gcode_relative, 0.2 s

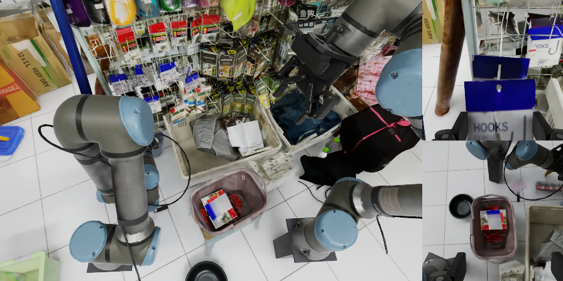R 232 -175 926, -16 41 -90, 93 37 0, 87. L 430 314 468, 81 31 -50, 35 -94 0, 68. Camera -112 28 1367, 51 -3 -86, -4 -100 1

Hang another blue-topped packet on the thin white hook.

T1 G91 G1 X0.0 Y0.0 Z0.0 A0.0 B0.0 C0.0 S87.4
T2 G91 G1 X2.0 Y0.5 Z-0.3 A0.0 B0.0 C0.0 S53.5
